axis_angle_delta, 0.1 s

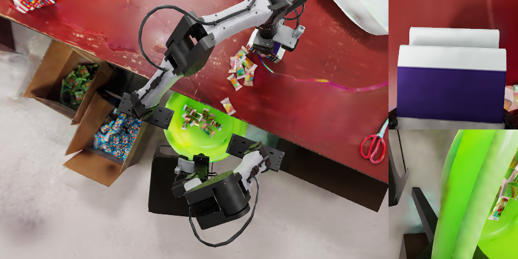R -98 -44 -102, 43 10 -90, 87 23 44, 15. L 375 -118 84, 1 -31 -95, -100 5 -2, 61. Camera -13 -4 865, 2 3 -100, 36 -93 -2

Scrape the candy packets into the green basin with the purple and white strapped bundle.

right gripper: 0.0
left position: 0.8 -1.9 -0.1; rotation: -0.22 0.29 -0.93 7.0; gripper: 5.1
